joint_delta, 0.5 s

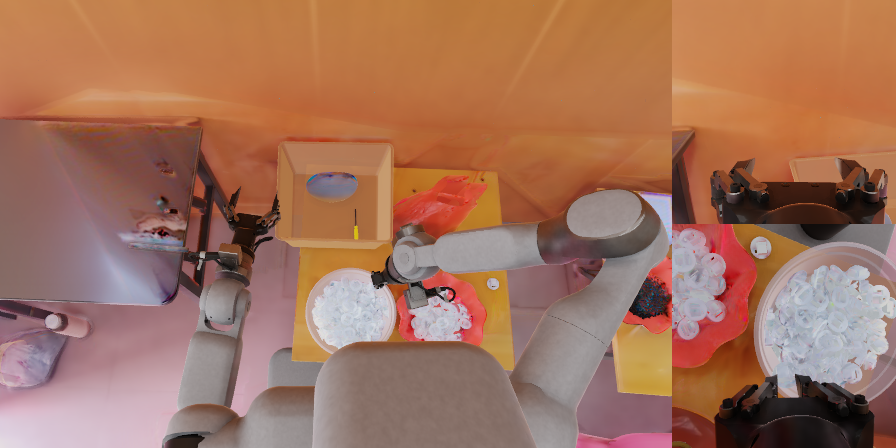R joints 41 58 -111 113 -32 13 -32, 340 -87 144, 4 17 -98, -27 95 16, 19. L joints 76 -73 -27 -116 -17 23 -2, 539 207 279, 96 -15 -26, -15 -99 1, 88. Camera 80 26 1328, 34 0 -94, -1 -100 0

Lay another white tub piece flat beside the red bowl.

R529471483512495532506493
